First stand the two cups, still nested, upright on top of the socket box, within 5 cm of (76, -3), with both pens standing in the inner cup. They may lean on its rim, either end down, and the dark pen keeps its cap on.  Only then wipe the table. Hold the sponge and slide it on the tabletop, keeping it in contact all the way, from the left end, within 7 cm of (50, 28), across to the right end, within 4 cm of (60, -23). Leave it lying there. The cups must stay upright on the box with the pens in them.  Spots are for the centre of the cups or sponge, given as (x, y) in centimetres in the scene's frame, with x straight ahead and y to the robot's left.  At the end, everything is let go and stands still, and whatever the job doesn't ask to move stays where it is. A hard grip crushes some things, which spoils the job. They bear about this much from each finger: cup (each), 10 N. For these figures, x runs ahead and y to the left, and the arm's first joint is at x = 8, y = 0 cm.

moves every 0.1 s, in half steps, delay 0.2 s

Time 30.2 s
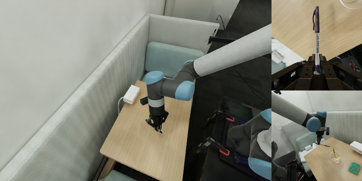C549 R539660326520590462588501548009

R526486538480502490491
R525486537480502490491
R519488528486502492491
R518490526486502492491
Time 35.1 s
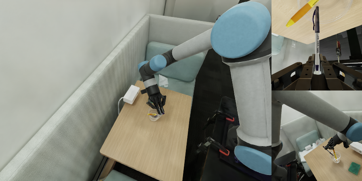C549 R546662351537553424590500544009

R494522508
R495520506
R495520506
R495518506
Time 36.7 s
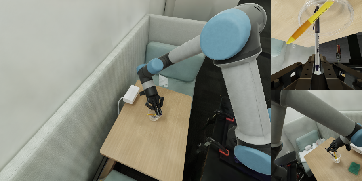C549 R545669353537553424590500544009

R498510503
R498508503
R498508503
R498506503
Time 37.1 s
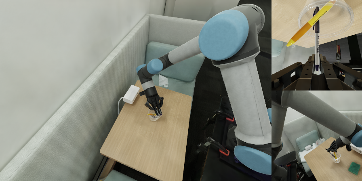C549 R544670353537553424590500544009

R499506502
R499504502
hold
hold
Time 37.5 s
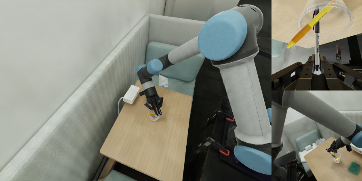C549 R544670354537553424590500544009

hold
R499502502500500500540
R500500500500500500540
R500498500500500500540
R500498500500500500540
R497488500510502500540
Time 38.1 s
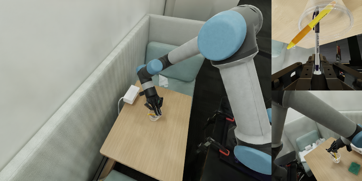C549 R544670354537553424590500544014

R494478498519504502540
R491468498529506502540
R490458497535506504536
R486456492542508505534
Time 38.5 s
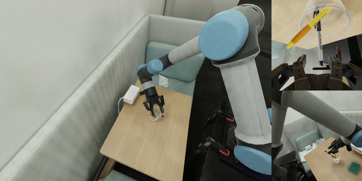C549 R544670354536556426590499543051

R486456489549508505524
R485464481556510506509
R484472475561510507500
R483484469565510508500
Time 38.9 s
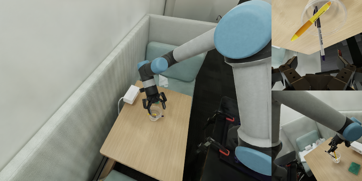C549 R542665353533569436592493540085

R483494467565510508500
R483500464568510507500
R482504461568512507500
R484506462567512509500
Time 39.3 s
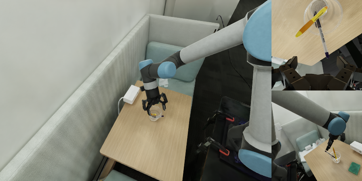C549 R540664350529585455593485533085

R484508462567512509500
R485512463567512509500
R487514467567512509500
R489516471567510509500
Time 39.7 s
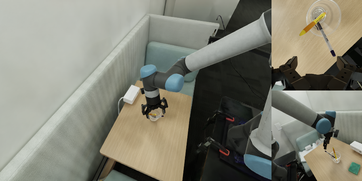C549 R538666346525595479595480524085

R488518476567510509500
R492522481567510509500
R492526484567512509500
R496532489567512509500
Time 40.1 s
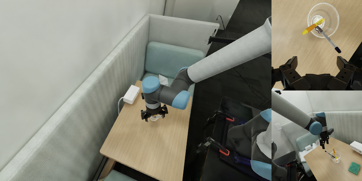C549 R537669343522597505597478514085

R498536493567512509500
R500540497565512508500
R502542501565510508500
R504542505564510506500
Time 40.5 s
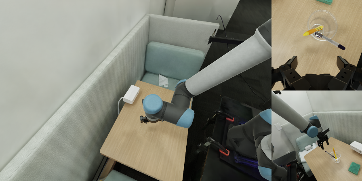C549 R536673342519593531598479503085

R505542506562510508500
R505544509561510507500
R505542509558510507500
R505532506546508506500
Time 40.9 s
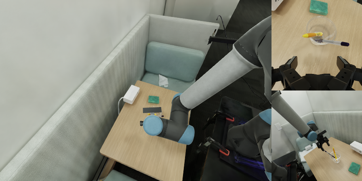C549 R536678343519582553598482493085

R504530505542506505500
R504528505540506503500
R502526507538506504500
R501526506538506504500
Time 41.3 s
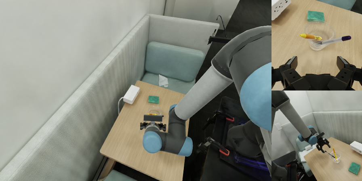C549 R537683345520569569598486486085

R501524506535504504500
R501524506532504505500
R502522504529504505500
R500520503528504504500
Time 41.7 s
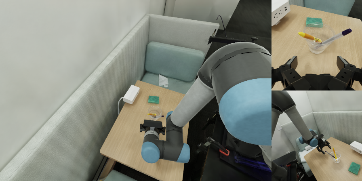C549 R537686346520559578598490482085

R500518503525504504500
R500516503523504503500
R500514503520502503500
R502514501519502502500
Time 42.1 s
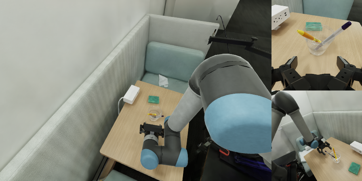C549 R537688346521551583598493480085

R502512501516502502500
R502510501514502501500
R502510501512502501500
R500508500510502500500
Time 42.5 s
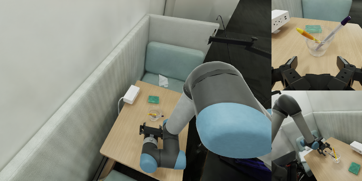C549 R537689347521545587598496478085

R500508500510502500500
R500508500510502500500
R500508500510502500500
R500508500510500500500
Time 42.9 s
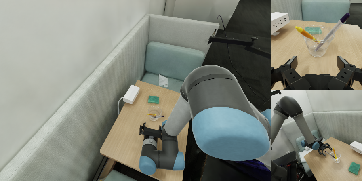C549 R537690347522541588597497477085

R501506498510500500500
R501506498510500500500
R501506498510500500500
R502508501510502500500
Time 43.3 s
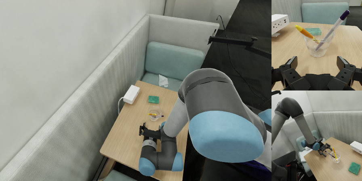C549 R537691347522538590597498477085

R502508501509502502500
R500506500509502502500
R500504500506500502500
hold
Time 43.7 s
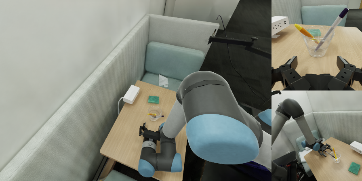C549 R537692348523534591597499476085

hold
hold
hold
hold
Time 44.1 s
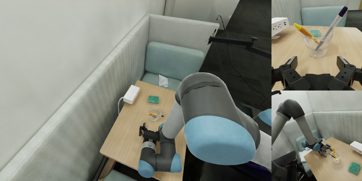C549 R537692348523533592597500476085

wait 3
R504504511
R507508521
R511512531
R513514538
R515514542
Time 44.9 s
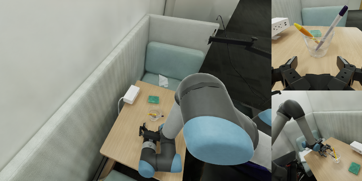C549 R537693349522533592597501476085

R514514544
R516512545
R516512545
R516510548
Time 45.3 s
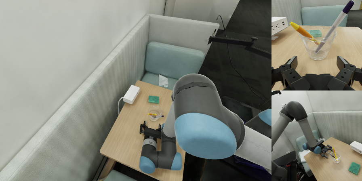C549 R539695353522533592597501476085

R516508548
R516506548
R513504548
R513502548
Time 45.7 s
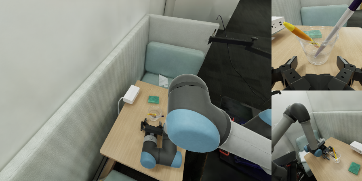C549 R540696359522533592597501476085

R513500545
R509500537
R509496535
R508494532
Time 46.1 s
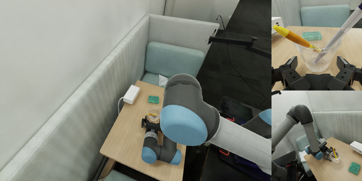C549 R542696364522533592597501476085

R508492526
R507484521
R503476515
R503468510
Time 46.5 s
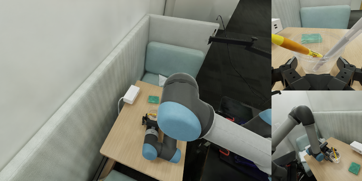C549 R543695367522533592597501476085

R501460508
R501454506
R499450504
R498460503
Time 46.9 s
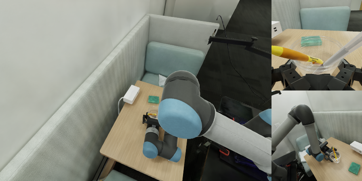C549 R543692368522533592597500476085

R498472503
R498482503
R498488503
R498492503
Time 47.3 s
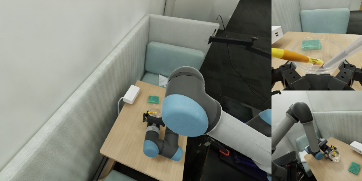C549 R543688368522533592597500476085

R498494503
R499494502
R499496502
hold
